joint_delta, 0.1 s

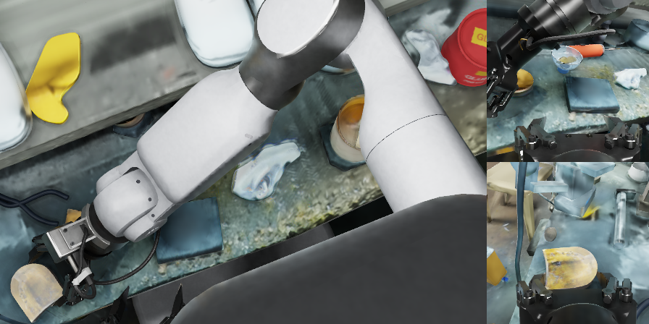R joints -165 -91 85 91 71 -12 3, 236 302 13, -12 70 -71, 98 19 3, 77. L joints 138 -61 -27 -134 -21 3 3, 160 130 50, 68 -40 -61, -31 -92 26, 88. Camera 118 -4 1024, 18 -7 -98, -36 -93 0

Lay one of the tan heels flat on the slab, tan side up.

R503502503504502497500487
